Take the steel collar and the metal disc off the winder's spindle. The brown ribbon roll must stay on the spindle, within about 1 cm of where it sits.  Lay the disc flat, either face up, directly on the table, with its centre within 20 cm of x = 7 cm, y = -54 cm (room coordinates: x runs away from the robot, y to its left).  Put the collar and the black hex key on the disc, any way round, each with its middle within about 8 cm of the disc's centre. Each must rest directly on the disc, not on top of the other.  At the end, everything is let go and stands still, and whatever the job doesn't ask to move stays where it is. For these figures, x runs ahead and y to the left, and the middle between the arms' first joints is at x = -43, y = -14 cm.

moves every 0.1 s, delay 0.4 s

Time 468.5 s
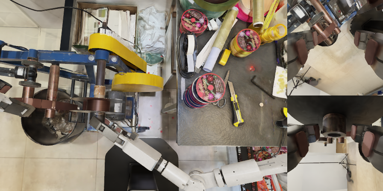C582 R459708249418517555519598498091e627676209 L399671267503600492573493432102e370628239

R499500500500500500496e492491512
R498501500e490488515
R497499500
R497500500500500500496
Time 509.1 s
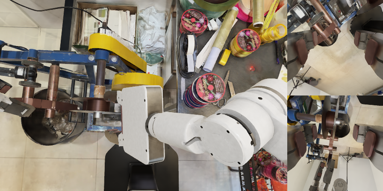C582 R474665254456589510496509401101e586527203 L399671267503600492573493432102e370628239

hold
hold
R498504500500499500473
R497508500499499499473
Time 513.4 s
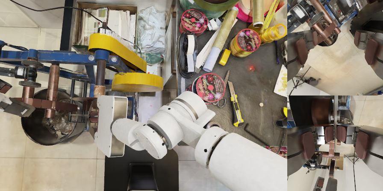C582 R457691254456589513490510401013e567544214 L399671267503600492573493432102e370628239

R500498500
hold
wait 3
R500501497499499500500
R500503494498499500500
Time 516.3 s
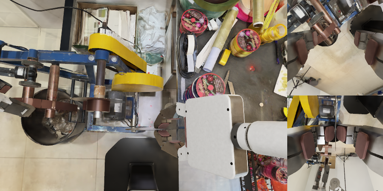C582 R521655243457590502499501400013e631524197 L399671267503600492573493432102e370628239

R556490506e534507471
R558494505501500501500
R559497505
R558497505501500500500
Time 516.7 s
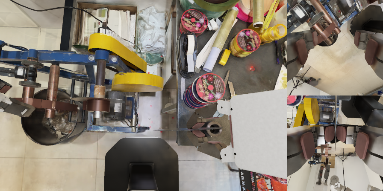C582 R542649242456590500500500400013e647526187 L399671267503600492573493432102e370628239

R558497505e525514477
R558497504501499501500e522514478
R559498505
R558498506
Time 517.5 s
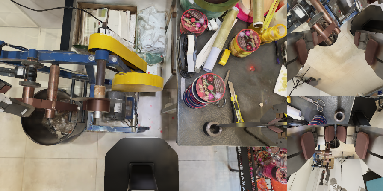C582 R597646246456590501502502400013e672538168 L399671267503600492573493432102e370628239

R523508529511500502500
R518508533513499503500
R512510537512499503500e511514495
R508511541512499503500e508512500
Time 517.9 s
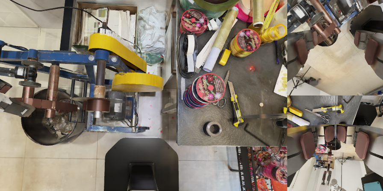C582 R613648254455589506503509400013e678545166 L399671267503600492573493432102e370628239

R507513540513499502500
R506514541513500502500
R505513541512499503500
R505514540512499503500
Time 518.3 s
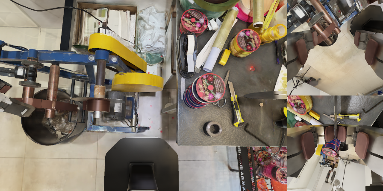C582 R619652271452584523505529404013e684552164 L399671267503600492573493432102e370628239

R506515541512500503500
R505514541512499503500
R503510522506499501500
R501505503
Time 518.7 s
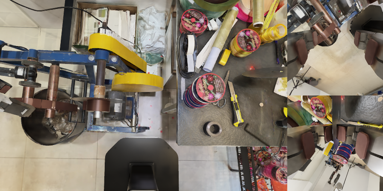C582 R622657290448576539505548413013e688559166 L399671267503600492573493432102e370628239

hold
hold
hold
hold
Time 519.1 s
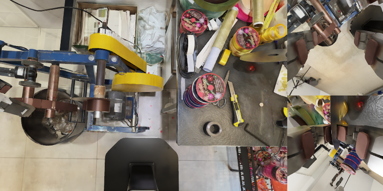C582 R623661301446571546505557418014e690564169 L399671267503600492573493432102e370628239

R501509499
R503517499500501501500
R503520496
R503520492
R504515487503498500500
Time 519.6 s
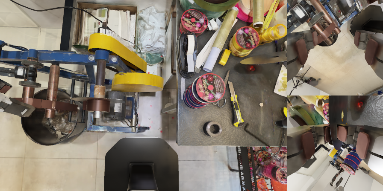C582 R623661301446570547505558418013e690564169 L399671267503600492573493432102e370628239

R505511483506496500500
R505511482506497500500
R504512482506497500500
R504513481505496499500
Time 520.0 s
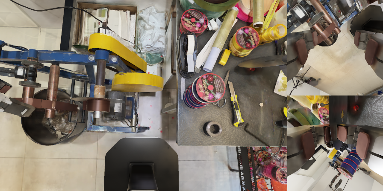C582 R625668299446569547504558419013e692568167 L399671267503600492573493432102e370628239

R506514480505496498500
R505515481505496498500
R505516482505497499500
R505525480507495497500
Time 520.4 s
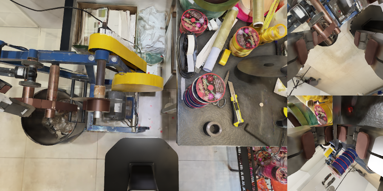C582 R627673291444566550510566425013e696576157 L399671267503600492573493432102e370628239

R505533477508494495500
R504535480508496495500
R503533486509498496500
R501528490508499498500
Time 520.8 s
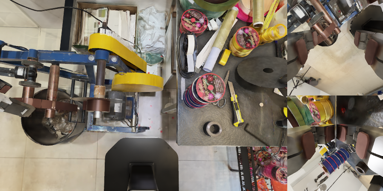C582 R629682282443563552520573434013e697584147 L399671267503600492573493432102e370628239

R500523493507499499500
R500517496505499500500
R500511498504500500500
R500504499e498516491
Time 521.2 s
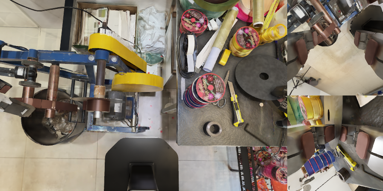C582 R631696275444561557528578444013e697592139 L399671267503600492573493432102e370628239

R500501500e499508496
hold
hold
hold
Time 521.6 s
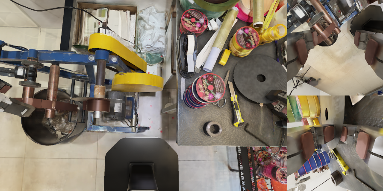C582 R630702274444556561529582451013e697600134 L399671267503600492573493432102e370628239

R500497499502496495515
R499494499505491490515
R497492501501493492523
R497490503496497495523
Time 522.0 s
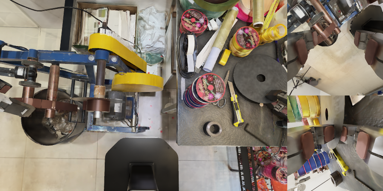C582 R630701274444556561529582451013e697600134 L399671267503600492573493432102e370628239

R496493503495497495527
R495496503495497494522
R495498503494497493525
R496499502494496493520
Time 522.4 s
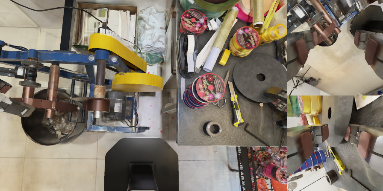C582 R630698275446562557542579455049e697594138 L399671267503600492573493432102e370628239

R497500501495496494517
R499501501496497495512
R500501500498499497500
R500500500
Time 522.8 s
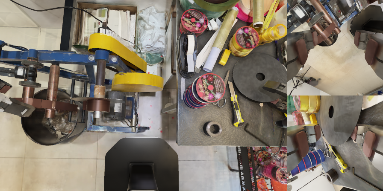C582 R627696275449571548551570450091e697584148 L399671267503600492573493432102e370628239

hold
hold
hold
R501500497
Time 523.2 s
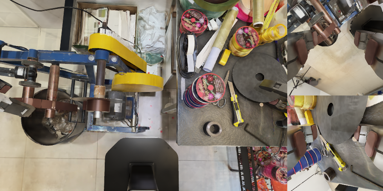C582 R627697276452575544555566448101e696579153 L399671267503600492573493432102e370628239

R502500494
R502500493
R502501492
R501500496
hold
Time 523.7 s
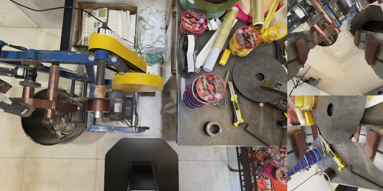C582 R628697275452576544555565448101e697580152 L399671267503600492573493432102e370628239

hold
hold
R501500497
R502501493
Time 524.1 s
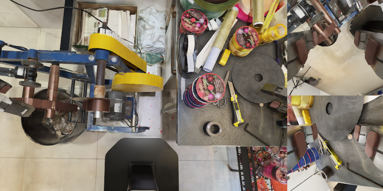C582 R629698272452576544556565448101e697583149 L399671267503600492573493432102e370628239

R502500492
R502499491
R502495492
R503490493
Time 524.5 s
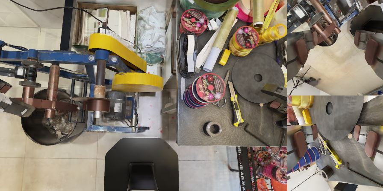C582 R629698271452576544555565448101e697584147 L399671267503600492573493432102e370628239

R501489495507493499500
R499489498513487498500
R499491496514488498500
R498492494515488497500
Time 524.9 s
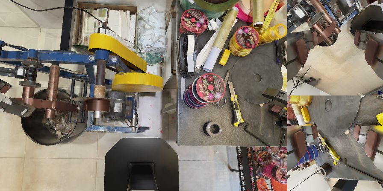C582 R630696267452576544555565448101e697590140 L399671267503600492573493432102e370628239

R496491492515488497500
R496491492515488497500
R495493490516489497500
R495494489516489497500e484545474
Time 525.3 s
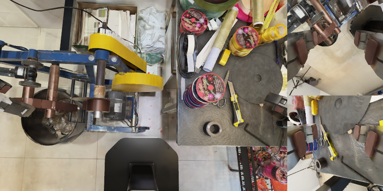C582 R629692265446569548565570472101e696599132 L399671267503600492573493432102e370628239

R494495487516489497500e482544476
R494495488517490497500
R494497486516491497500
R493498485516491497500
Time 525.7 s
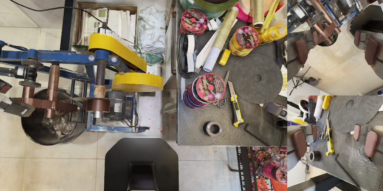C582 R626689259439559553573568506101e691617119 L399671267503600492573493432102e370628239

R493500484517491496500
R493501484516491496500
R493502483516491496500
R494504484517491496500
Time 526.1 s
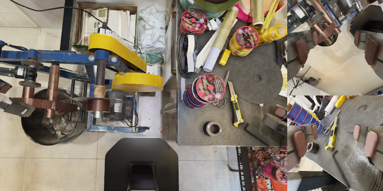C582 R623688253434549557573558536101e682633110 L399671267503600492573493432102e370628239

R495506483517492496500
R495507483517492495500
R495510483517492495500
R496512484516492495500
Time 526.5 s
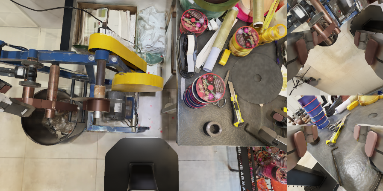C582 R620689246429541558571542557101e673645105 L399671267503600492573493432102e370628239

R496514485516492495500
R497515485517492495500
R499508492509496498500
hold
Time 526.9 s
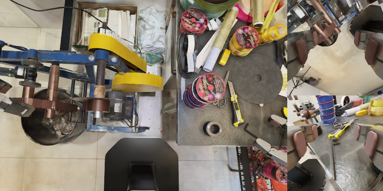C582 R618692238424532557564518575101e664655103 L399671267503600492573493432102e370628239

hold
hold
hold
R499505502500500500470
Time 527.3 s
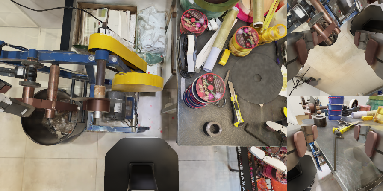C582 R617698233421526556558501582101e659661104 L399671267503600492573493432102e370628239

R497510503500500500470
R496512504500500500472
R497513504501500500476
R497511503501500500488
R497510503500500500490
R498507503
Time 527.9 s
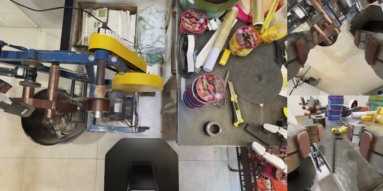C582 R616699234421526556558501581057e659662105 L399671267503600492573493432102e370628239

R499505502
R499503501
hold
hold
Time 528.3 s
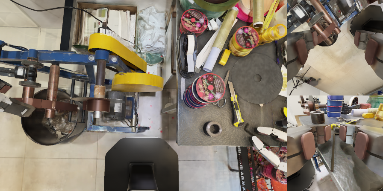C582 R615704235421525556558500581031e657664107 L399671267503600492573493432102e370628239

hold
hold
hold
R500501499
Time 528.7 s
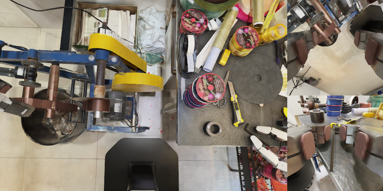C582 R615705236421525556558500581033e657665107 L399671267503600492573493432102e370628239

R500502499499500501500
hold
R500502500
R500502500
hold
R500502500
R500503499
hold
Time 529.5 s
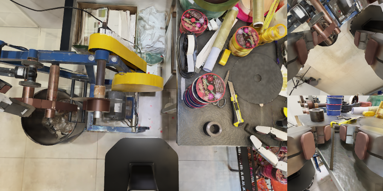C582 R615706236421525556558501581032e657665108 L399671267503600492573493432102e370628239

R500500500
hold
R500499500
R501499499
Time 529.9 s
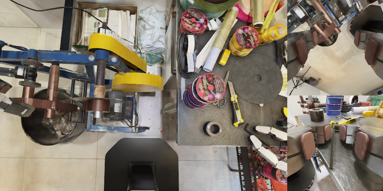C582 R615706236421525556558501581032e657665108 L399671267503600492573493432102e370628239

hold
R499500499500500500496
hold
R499500499
R498500499
R498500498499501500495
R498500498
R498501499
